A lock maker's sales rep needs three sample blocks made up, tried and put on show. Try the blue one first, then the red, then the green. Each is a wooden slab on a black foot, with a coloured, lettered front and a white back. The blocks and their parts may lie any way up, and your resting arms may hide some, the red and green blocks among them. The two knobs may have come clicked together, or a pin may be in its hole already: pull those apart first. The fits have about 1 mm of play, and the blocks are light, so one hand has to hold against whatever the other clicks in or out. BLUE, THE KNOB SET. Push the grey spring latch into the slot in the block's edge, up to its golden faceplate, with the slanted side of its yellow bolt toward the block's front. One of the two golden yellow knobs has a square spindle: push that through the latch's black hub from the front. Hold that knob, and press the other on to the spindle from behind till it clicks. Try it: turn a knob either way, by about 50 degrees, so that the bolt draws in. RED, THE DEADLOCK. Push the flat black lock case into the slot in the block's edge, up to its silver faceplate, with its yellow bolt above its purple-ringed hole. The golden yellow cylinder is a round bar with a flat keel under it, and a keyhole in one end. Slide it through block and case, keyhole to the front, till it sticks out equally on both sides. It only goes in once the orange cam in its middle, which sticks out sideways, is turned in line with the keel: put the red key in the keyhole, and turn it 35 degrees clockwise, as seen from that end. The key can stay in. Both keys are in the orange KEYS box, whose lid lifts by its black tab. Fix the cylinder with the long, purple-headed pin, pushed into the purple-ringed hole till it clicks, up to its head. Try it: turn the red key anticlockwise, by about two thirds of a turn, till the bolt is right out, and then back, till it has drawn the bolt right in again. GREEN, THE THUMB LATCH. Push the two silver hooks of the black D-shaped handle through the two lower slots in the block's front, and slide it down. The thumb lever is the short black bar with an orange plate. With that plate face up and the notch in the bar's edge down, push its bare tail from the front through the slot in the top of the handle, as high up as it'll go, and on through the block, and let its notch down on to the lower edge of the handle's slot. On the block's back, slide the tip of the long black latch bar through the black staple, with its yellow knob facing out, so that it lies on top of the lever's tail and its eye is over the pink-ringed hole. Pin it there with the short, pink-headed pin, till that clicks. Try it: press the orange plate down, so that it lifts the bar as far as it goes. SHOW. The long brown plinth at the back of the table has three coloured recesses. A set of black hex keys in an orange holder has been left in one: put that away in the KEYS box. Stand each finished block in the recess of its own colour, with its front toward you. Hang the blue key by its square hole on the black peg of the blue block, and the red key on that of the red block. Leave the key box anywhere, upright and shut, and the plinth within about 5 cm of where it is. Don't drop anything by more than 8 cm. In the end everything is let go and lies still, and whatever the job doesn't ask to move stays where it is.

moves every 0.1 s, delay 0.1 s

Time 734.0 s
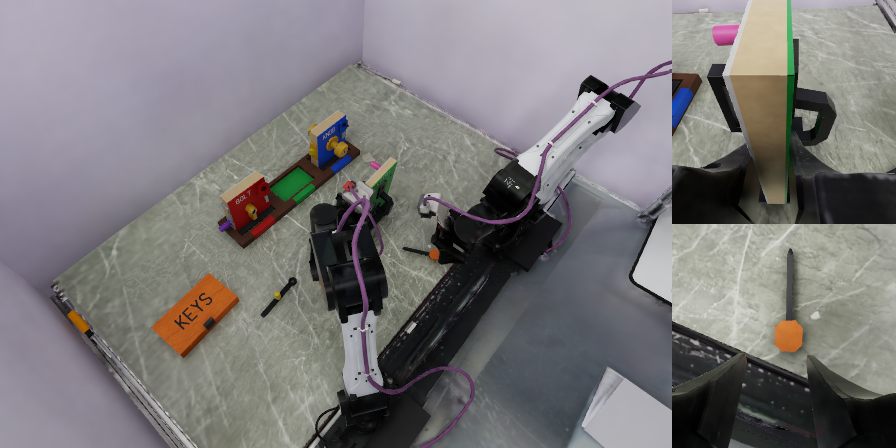C557 R562721372446583513528503596054 L524708403561504579579506439020

R506505509504503500500 L499503500
R505504508503502500500 L500503500
R503502506 L500503500
R501500504 L500503500
L500503500
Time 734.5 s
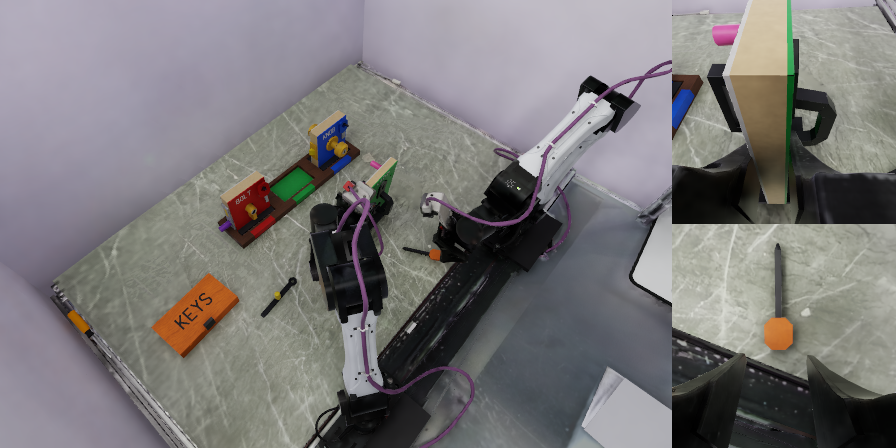C557 R564722374446583516529501596054 L524708403561504579579506439020

L500503500
L500503500
L500503500
L500503500
R498504500500500500495 L500502500
R497508501501500500495 L500502500
R495515502501500500493 L500502500
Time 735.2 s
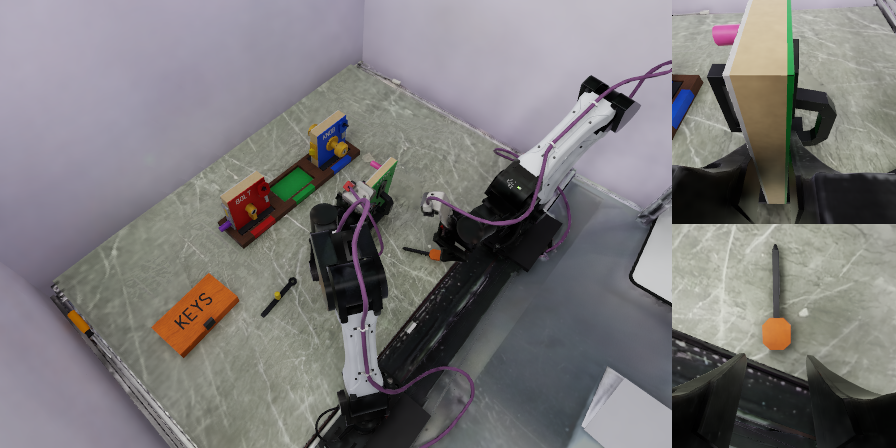C557 R564722375446582516530501596052 L524708403561504579579506439020

R493519502 L500502500
R491519501 L500502500
R490515499501499502500 L500502500
R489512497 L500502500
R490510497 L500502500
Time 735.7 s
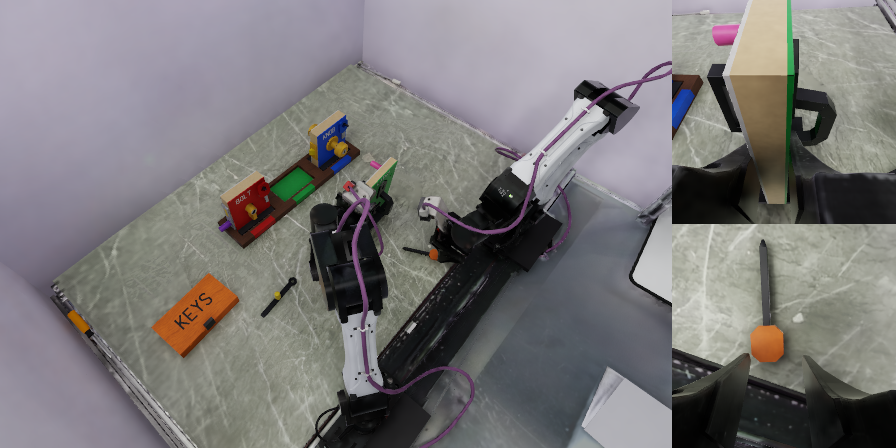C557 R564728376447583518531498595047 L524708403561504579579506439020

R491510498
R491509499
R492509500
R493507500
R494506499501499501500
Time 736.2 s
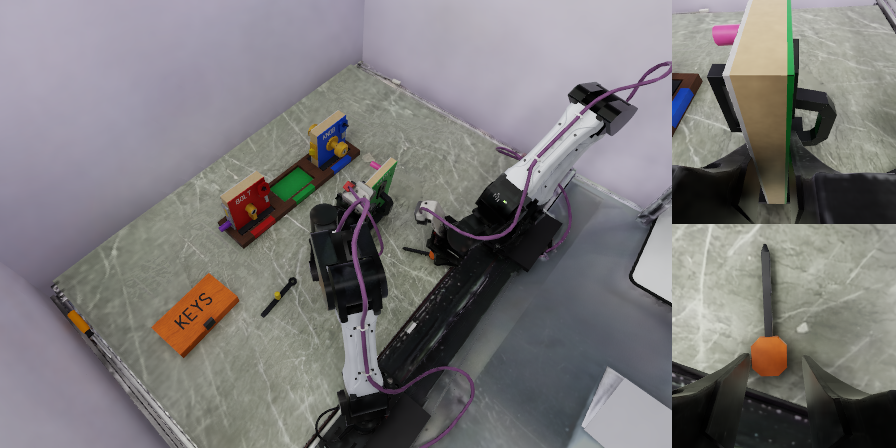C557 R562732376446582519531499595047 L524709403561504579579506439020

R494504498
R495503499
R496502499
R497502499
R497502499
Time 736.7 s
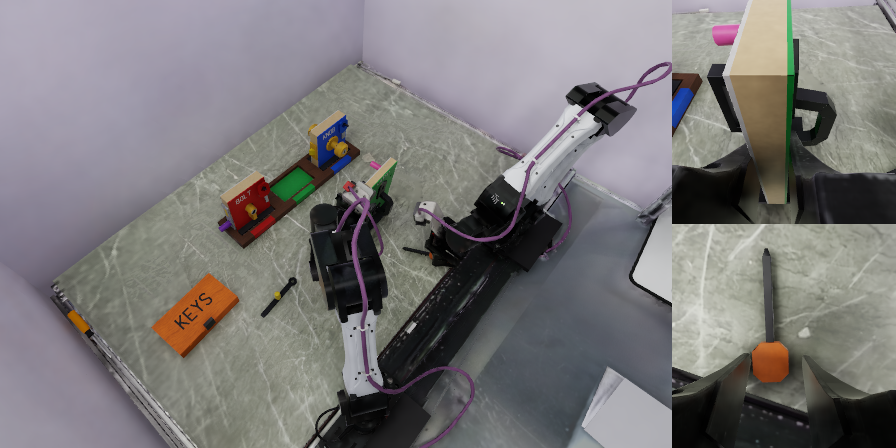C557 R561732376446582519531499595047 L524709403561504579579506439020

R498502499
R499502499
R499502500
R500502500
R501502500
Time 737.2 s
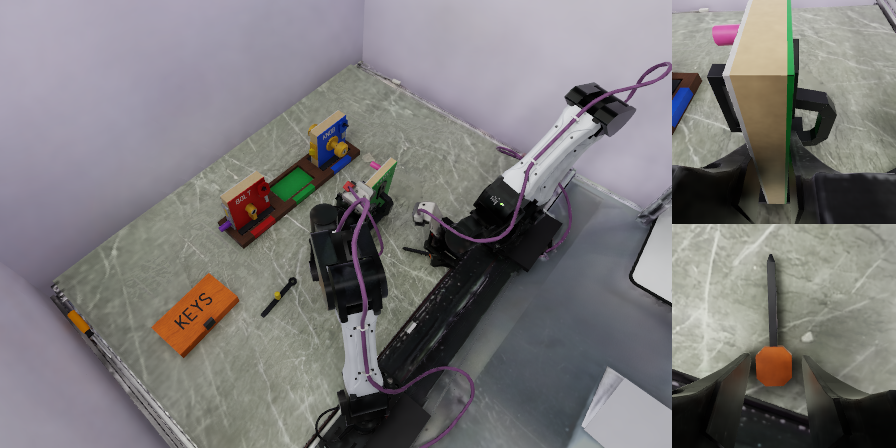C557 R560732376445581519530499595047 L524709403561504579579506439020

R502502501
R503502501
R503502501
R504503501
R505504501500500497500
R505504501
R505504501
R505504501
R505504501
R505504501
R505504501
R505504501
R505504501
R505504501
R505504501
R505504501
R505504501
R505504501
R505504501500500497460
R505504501500500497460
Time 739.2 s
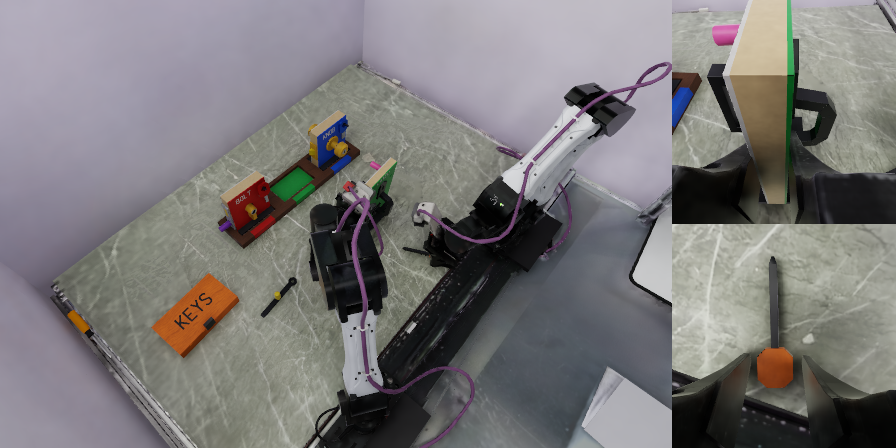C557 R560732376444581518530499595040 L524709403561504579579506439020

R506504502501500497467
R507504503501500497474
R507503503501500497474
R506503503501500497474
R507504503501500497490
R507504503501500497490
R507503503501500497490
R507503503501500497490
R507504503501500497490
R507504503501500497490
R507504503501500497490
R507504503501500497490
R507503503501500497490
R506503503501500497490
R507503503501500497490
R507504503501500497490
R507504503501500497490
R506500503501500497490 L491495500500498499490
R507497503501500497490 L483490499500495498490
R505484503501501497490 L490491493500495499490
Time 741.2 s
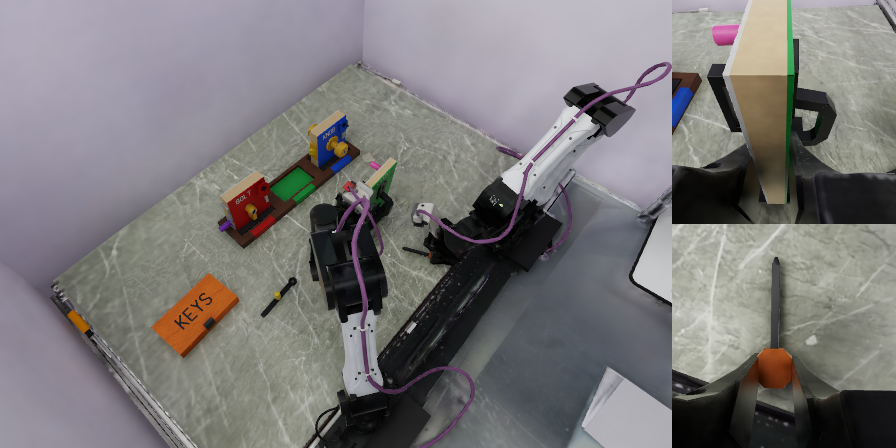C557 R560732375444581518530499595028 L524709403561504579579506439020

R503470503500502498490 L500492487500496500490
R499456501498505501490 L511495484501499501490
R492444497495508506490 L516494484502501502490
R489441496493510508490 L519493488503502503490
R489442501494513508490 L513490492504501503490
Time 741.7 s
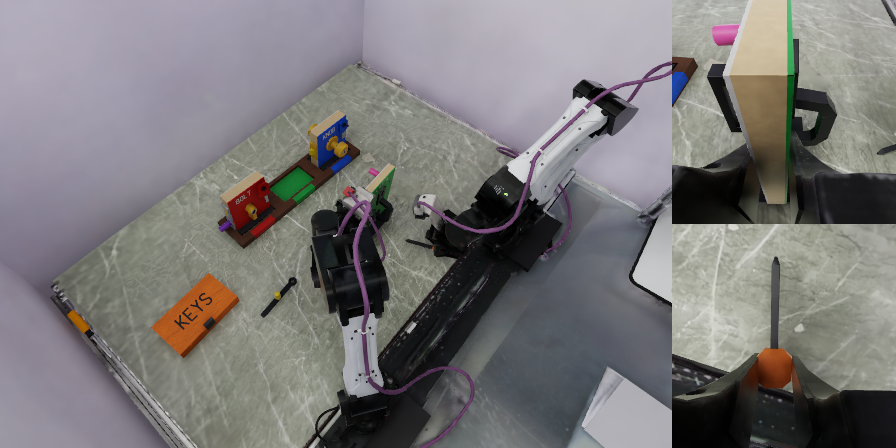C557 R560723376447582521533497594028 L524712400559507580580502441020

R490444506495515509490 L506487494505500503490
R490447509496515510490 L501488496505500502490
R493459508497512509490 L499488497505499502490
R490466511499511510490 L499488497505499502490
R487471513500511510490 L499488497505499502490
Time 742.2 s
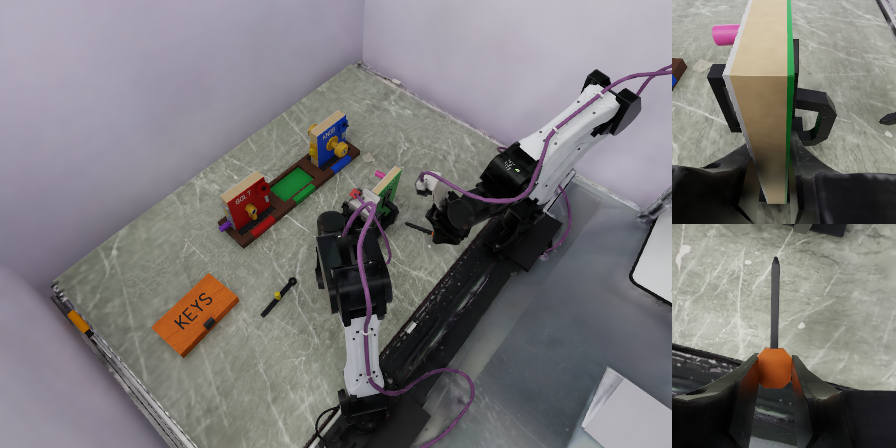C557 R557709377447581525544502590028 L527712399560508580580503440020

R483470514501510512490 L500488497505500502490
R481470512501509512490 L500489499504500502490
R483473510501508511490 L500492501503500501490
R485476507500506510490 L500497500
R486480506500506510490
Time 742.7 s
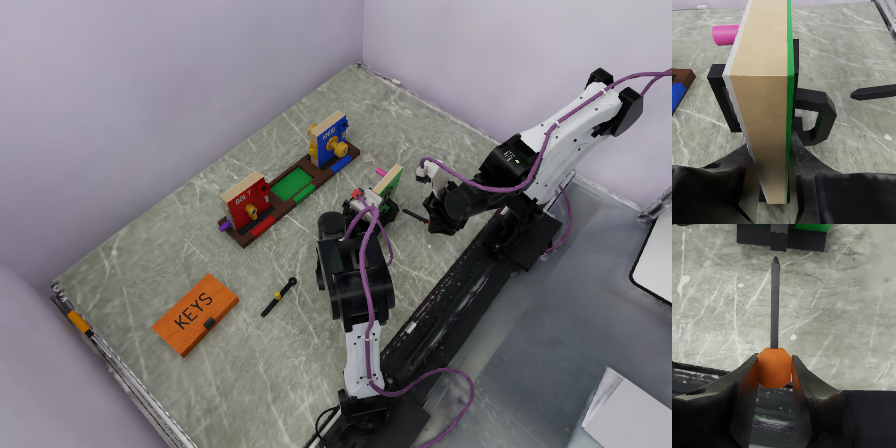C557 R554704382445578531551501586028 L527708398559505580580507441020

R486482506501505509490 L500503500
R485482506501505510490 L500503500
R483481506501505510490 L500503500
R483480505500505510490 L500503500
R484480502499504510490 L500503500
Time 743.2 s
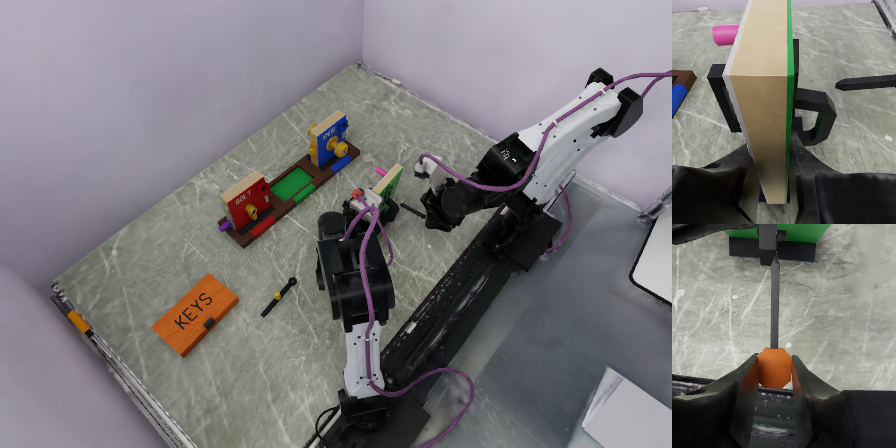C557 R553703384446576536554499584028 L527708398559505580580507441020

R485481500499503510490 L500503500
R486481499499502510490 L500503500
R487482499499502510490 L500503500
R487482498498502510490 L500503500
R488484498498502509490 L500503500
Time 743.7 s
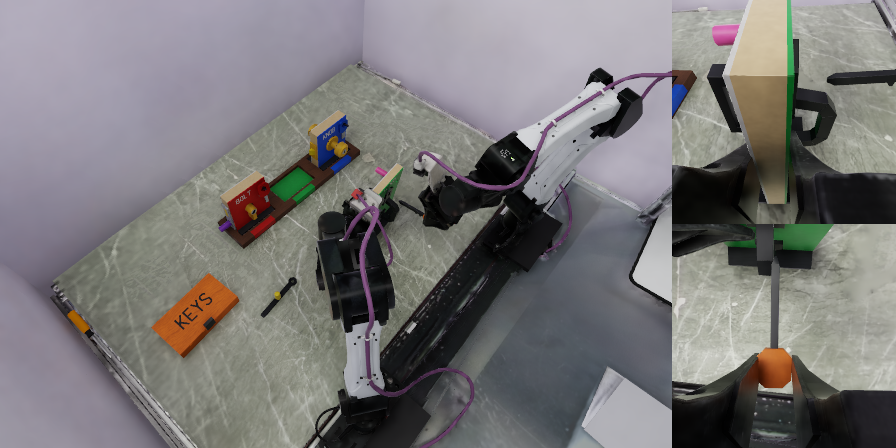C557 R552702385444574537555500583028 L527708398559505580580507441020

R492487498498501507490 L500502500
R496491499499501504490 L500502500
R499495500 L500502500
R501498500 L500502500
L500502500
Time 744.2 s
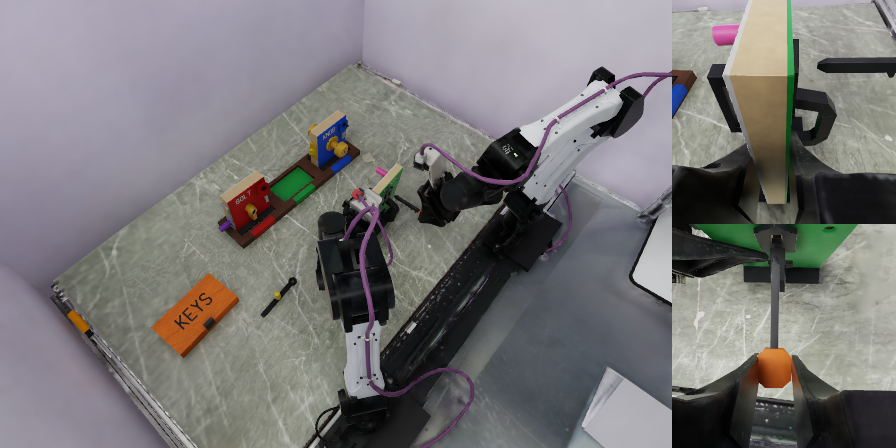C557 R549698385440571537556504582028 L527708398559505580580507441020

R502501500 L500502500
R502502500 L500502500
R502502500 L500502500
R502502500 L500502500
R502502500 L500502500
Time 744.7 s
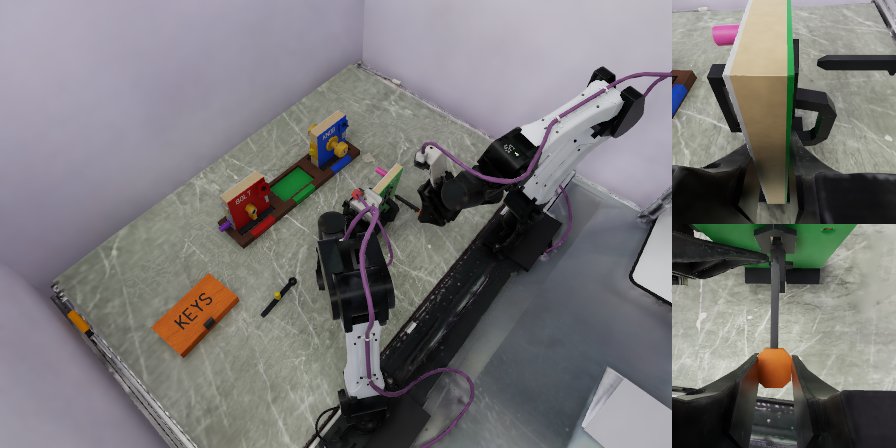C557 R549698385440570537557505582028 L527708398559505580580507441020

R502502501
R502502500
R501502500
R501502500
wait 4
R498502501
R496502502
R494502503
R492503503501499499490
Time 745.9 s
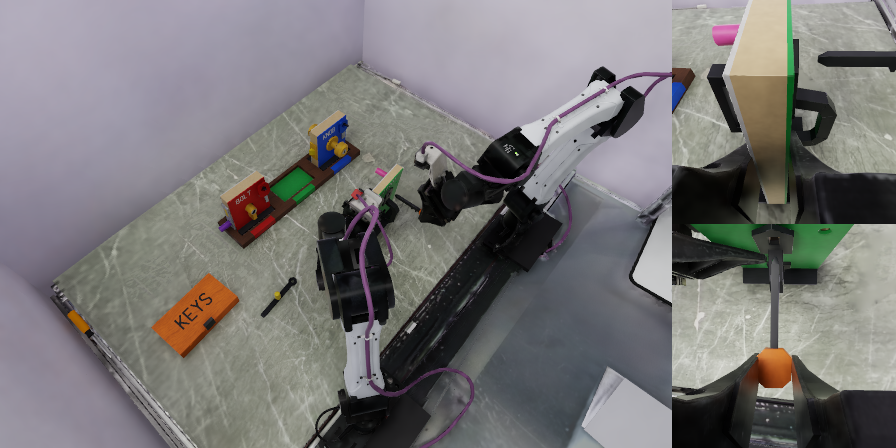C557 R549698385440571538557505582028 L527709398559505580580507440020

R491503502
R491502500
R492501499
R493500497
R494501496
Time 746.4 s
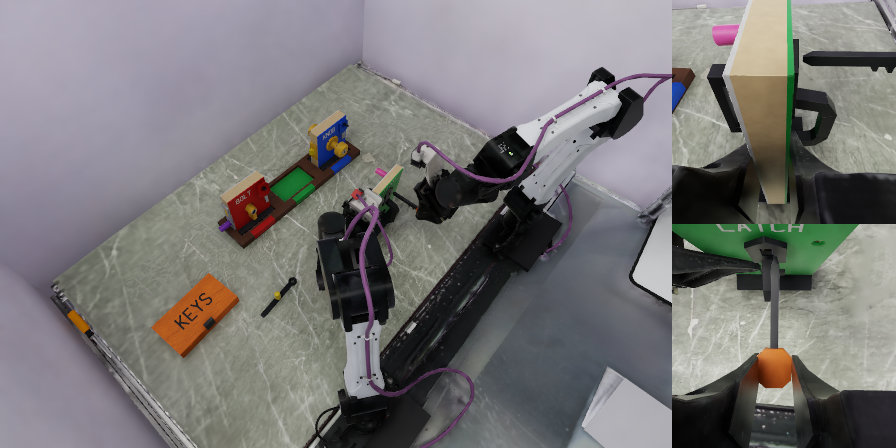C557 R548699387441571540558502581028 L527709398559505580580507440020

R495501496
R495501496
R495501496
R496501497
R497500497
